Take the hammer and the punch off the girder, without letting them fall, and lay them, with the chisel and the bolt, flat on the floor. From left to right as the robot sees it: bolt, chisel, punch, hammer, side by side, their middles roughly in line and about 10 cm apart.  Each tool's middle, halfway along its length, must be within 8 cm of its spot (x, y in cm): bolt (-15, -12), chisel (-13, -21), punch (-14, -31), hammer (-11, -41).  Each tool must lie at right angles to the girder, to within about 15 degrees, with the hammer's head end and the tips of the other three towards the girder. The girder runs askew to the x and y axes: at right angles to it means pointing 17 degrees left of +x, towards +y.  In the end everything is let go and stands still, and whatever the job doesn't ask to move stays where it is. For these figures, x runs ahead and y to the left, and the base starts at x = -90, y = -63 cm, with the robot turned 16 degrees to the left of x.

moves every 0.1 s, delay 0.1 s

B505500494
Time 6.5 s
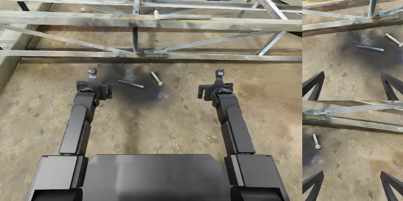C560 R574637348509556582599486499099e579609231 L439636347493556582599514499099e432610230

R500496503 B510500492
R499496503 B515499490
R500497502 B519499488
R500498502 B520499487
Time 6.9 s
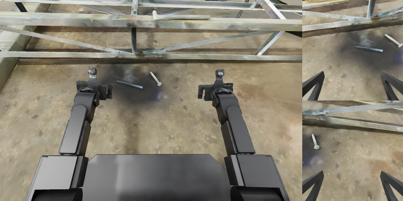C560 R574637348509556582599486499099e579609231 L439636347493556582599514499099e432610230

R500498502 B520499488
R499498501 B520499488
R499499501 B520498488
B520498487
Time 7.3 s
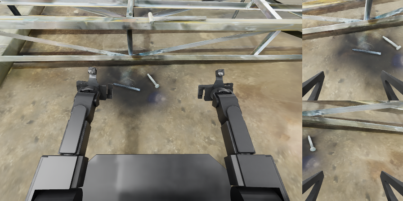C560 R574637348509556582599486499099e580609231 L439636347493556582599514499099e432610230

B521498487
B521498487
B521498488
B521498488
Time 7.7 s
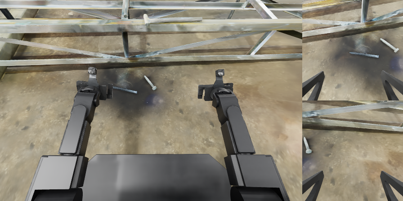C560 R574637348509556582599486499099e579609231 L439636347493556582599514499099e432610230

B520498488
B520498488
B520498488
B520498487
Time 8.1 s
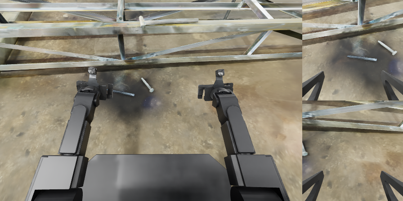C560 R574637348509556582599486499099e579609231 L439636347493556582599514499099e432610230

B520498487
B520498488
B520498488
B521499488
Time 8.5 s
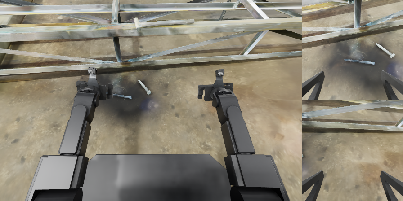C560 R574637348509556582599486499099e579609231 L439636347493556582599514499099e432610230

B521499487
B521499487
B521498488
B520498488
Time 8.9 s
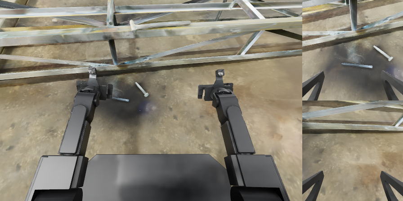C560 R574637348509556582599486499099e579609231 L439636347493556582599514499099e432610230

B520498488
B520498488
B520498487
B520498488
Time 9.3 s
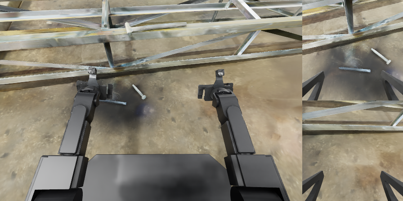C560 R574637348509556582599486499099e579609231 L439636347493556582599514499099e432610230

B521498488
B521498488
B521499487
B521499487
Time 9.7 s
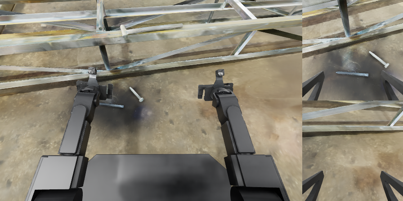C560 R574637348509556582599486499099e579609231 L439636347493556582599514499099e432610230

B520499487
B520498488
B520498488
B520498488
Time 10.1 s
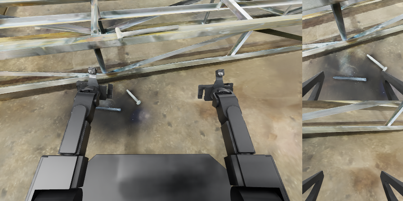C560 R574637348509556582599486499099e579609231 L439636347493556582599514499099e432610230

B521498488
B521498488
B521498488
B521498487
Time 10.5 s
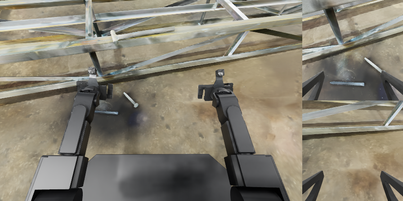C560 R574637348509556582599486499099e579609231 L439636347493556582599514499099e432610230

B520499487
B520499487
B520499488
B520498488
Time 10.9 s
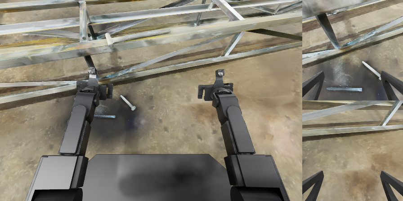C560 R574637348509556582599486499099e579609231 L439636347493556582599514499099e432610230

B521498488
B521498488
B521498488
B521499488
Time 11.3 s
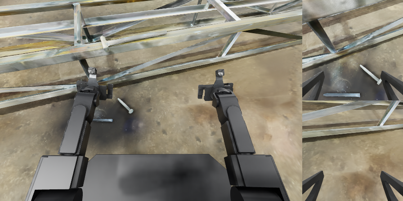C560 R574637348509556582599486499099e579609231 L439636347493556582599514499099e432610230

B520499488
B520499487
B520498487
B520498487
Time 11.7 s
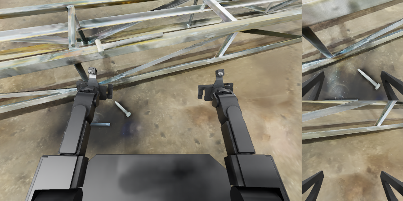C560 R574637348509556582599486499099e579609231 L439636347493556582599514499099e432610230

B521498488
B521498488
B521499488
B521499488
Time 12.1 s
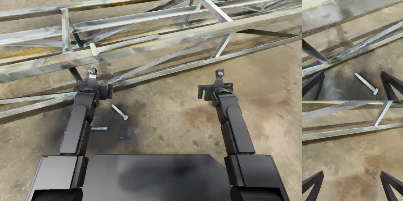C560 R574637348509556582599486499099e579609231 L439636347493556582599514499099e432610230

B521499488
B520499488
B520498488
B520498488
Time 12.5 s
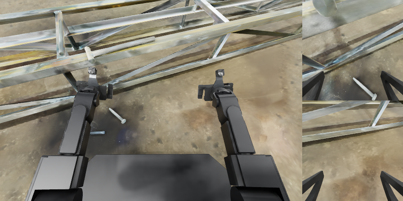C560 R574637348509556582599486499099e579609231 L439636347493556582599514499099e432610230

B520498487
B516499491
B511499494
B506499497
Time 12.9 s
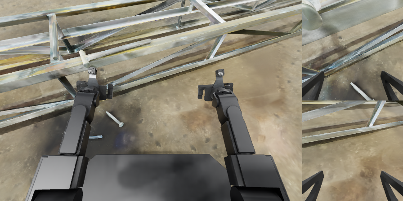C560 R574637348509556582599486499099e579609230 L439636347493556582599514499099e432610229

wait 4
R500507500e500507500 L500507500e500507500
R501514500e500514500 L500514500e500514500
R500521500e500521500 L500521500e500521500
R500526500e500527500 L500527500e500527500
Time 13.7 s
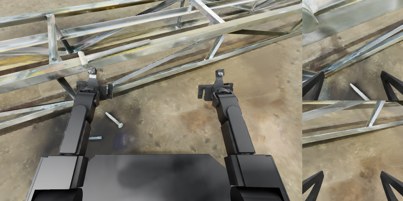C560 R574637348509556582599486499099e579609231 L439636347493556582599514499099e432610230

R500531500e500531500 L500531500e500531500
R500536500e500535500 L500535500e500535500
R500539500e500539500 L500538500e500539500
R500542499e500543500 L499543499e500543500
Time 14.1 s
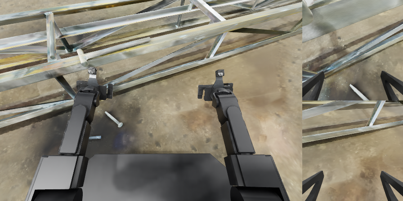C560 R575637348509555583599485499099e579609231 L439636347493555583599514499099e432610230

R500541499e501547500 L499543498e499547500
R501541499e502550500 L500543498e499551500
R501541499e503554500 L501542499e499555500
R501535500e504552500 L501537499e499553500
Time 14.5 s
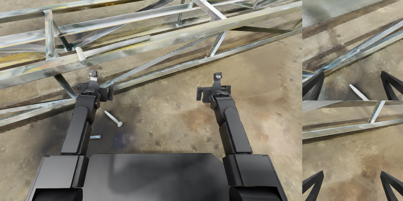C560 R574642348509555583599485499099e579609231 L439641347493555583599515499099e432610230

R500529500e505550500 L500531499e498550500
R501524501e505548500 L500526499e497548500
R501522501e505546500 L500523500e497546500
R501520501e505544500 L500522500e497544500
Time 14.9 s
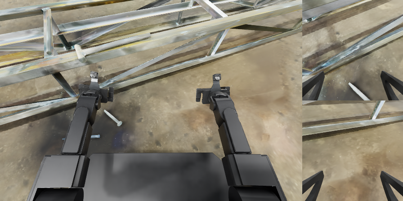C560 R574643347509557582599485499099e578609231 L439642346493557582599515499099e433610230

R501519502e505542500 L501519501e497542500
R502519501e505540500 L500519501e497540500
R501519501e505538500 L500519501e497538500
R501519501e505536500 L500519501e497536500
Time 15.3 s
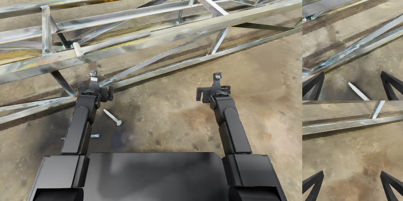C560 R574641347509557582599485499099e578609231 L439640346492557582599515499099e433610230

R501520501e505534500 L500519501e497534500
R502520501e505532500 L501519501e498532500
R502520501e505530500 L501520501e498531500
R502519501e504528500 L500520501e498529500
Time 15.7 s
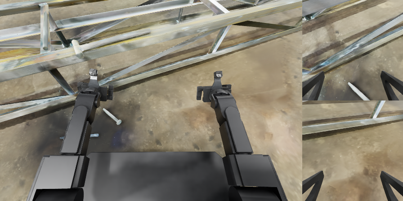C560 R574639347509557582599486499099e578609231 L439638346492557582599515499099e433610230

R501519501e503526500 L500520501e499527500
R501519501e503524500 L500519501e499525500
R501520501e503522500 L500519500e499523500
R502519500e503520500 L500518500e499521500
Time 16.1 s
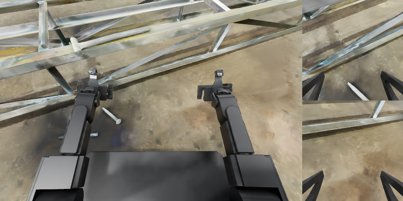C560 R574637347509557582599486499099e579609231 L439637347492557582599514499099e433610230

R501517500e502518500 L499516501e499519500
R501515500e502516500 L499514501e499517500
R501512500e502513500 L499512500e499514500
R501509500e502510500 L500509500e499511500
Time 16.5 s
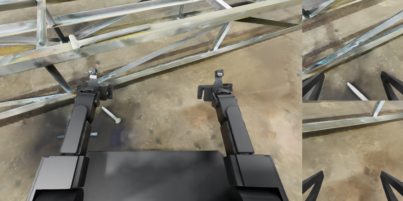C560 R574637347509557582599486499099e579609231 L439636347492557582599514499099e433610230

R501506500e502507500 L500505500e499508500
R501504500e502505500 L500503500e499505500
R501502500e502504500 L500502500e499504500
R501502500 L500502500
L500502500
L500502500
hold
R501502500
hold
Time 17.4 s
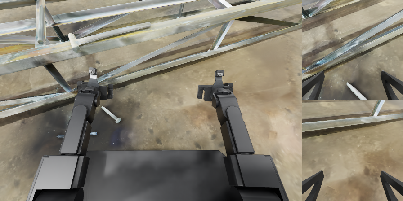C560 R574637348509556582599485499099e579609231 L439636347493556582599514499099e433610230

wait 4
L494505494496494500500
L489509488493488500500
L486512480490482500500
L486515473487478497500
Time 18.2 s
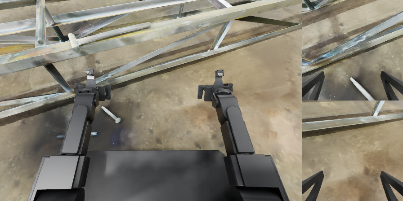C560 R574637348509556582599485499099e579609231 L433639343479564574598516514099e436611230

L484519469486475494492
L478520468485472494492
L478523469485471492492
L479524472486471490500
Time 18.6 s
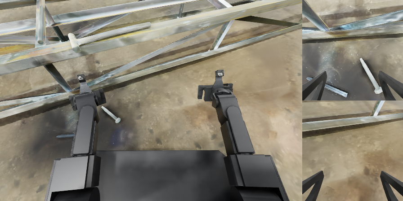C560 R574637348509556582599485499099e579609231 L424647328462580546587514547090e445612230

L479525476488471488493e508500518
L478526478489471487495e501499519
L477530477490473486493
L473531476491471485500
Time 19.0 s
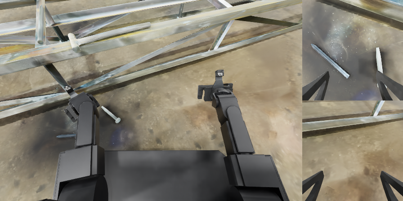C560 R574637348509556582599485499099e579609231 L417655319464591520567510574082e448612234

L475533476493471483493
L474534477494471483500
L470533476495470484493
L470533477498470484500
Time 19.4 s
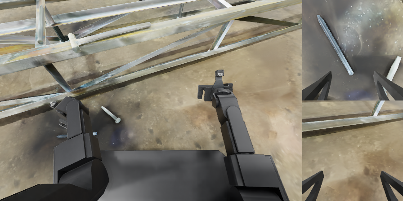C560 R574637348509556582599485499099e579609231 L409668309483599501533504594073e447611241

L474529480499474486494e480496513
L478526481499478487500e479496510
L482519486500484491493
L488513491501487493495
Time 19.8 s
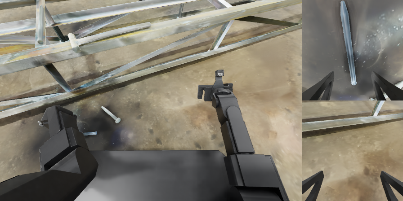C560 R574637348509556582599485499099e579609231 L400679301502600499500501600064e441609245

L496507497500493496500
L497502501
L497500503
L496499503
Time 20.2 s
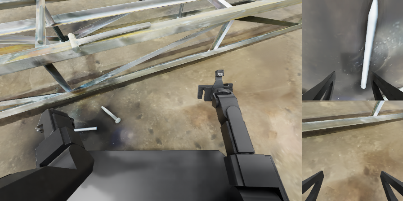C560 R574637348509556582599485499099e579609231 L399681299507600500492501600060e439608246

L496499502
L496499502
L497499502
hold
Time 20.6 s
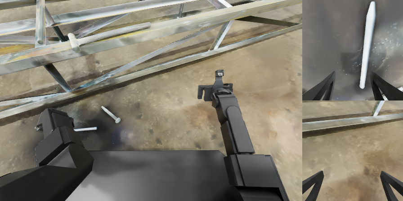C560 R574637348509556582599485499099e579609231 L398681300507600500491501600060e439608247

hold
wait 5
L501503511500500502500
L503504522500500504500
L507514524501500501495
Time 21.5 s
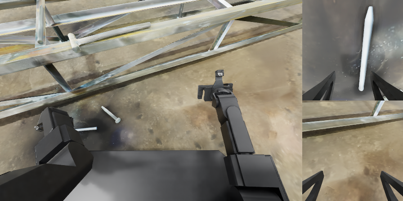C560 R574637348509556582599485499099e579609231 L397681302504600499491501600060e438607249

L508527517501500499495
L508531501499499497492
L509526494498499496495
L508519497499500497493
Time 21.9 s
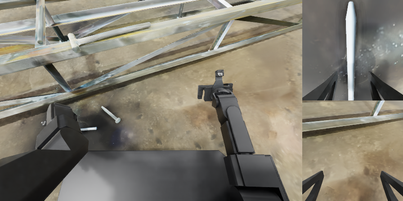C560 R574637348509556582599485499099e579609231 L397689307501600500490500600052e435604257

L506515500500500498495
L504508502501500498460
L505505500500499498460
L503503500501499499469
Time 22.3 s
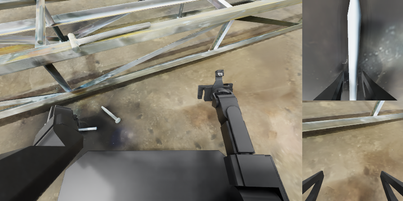C560 R574637348509556582599485499099e579609231 L398693307502600499491501600023e432603258

L504503501501500499487
L503502500501499499487
L503502500501499499487
L503497500
L503491498
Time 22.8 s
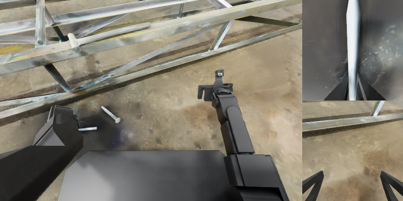C560 R574637348509556582599485499099e579609231 L398692308504600500489500599014e433603258

L498481499
L500477499499503503490
L500478502500503504490
L497479504501502504490
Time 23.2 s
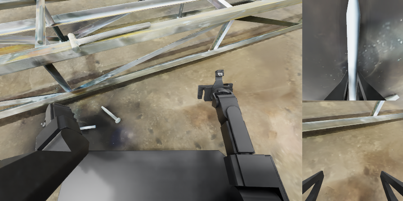C560 R574637348509556582599485499099e579609231 L398684307505600499489501599014e436605256

L498488502501502503490
L500497500500502503490
L503501498
L504502498
